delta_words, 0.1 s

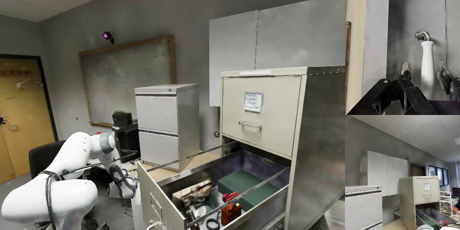R -181 845 1101, 78 43 46, -24 88 -40, 46. Camera 764, -1 23 97, 100 5 0

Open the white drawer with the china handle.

R down 7 away 3 tipnear 1 tipright 1 open 1
